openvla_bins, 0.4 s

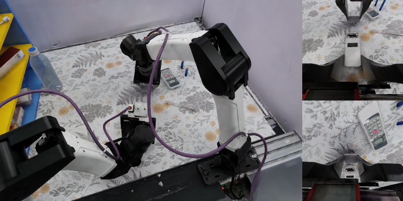R -11 -64 853, 7 16 98, 99 10 -9, 46. L -37 88 768, 11 -55 83, 99 9 -7, 55. Camera 702, 0 -57 -82

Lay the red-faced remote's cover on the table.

129 129 128 128 128 127 119 128 128 128 128 128 128 121
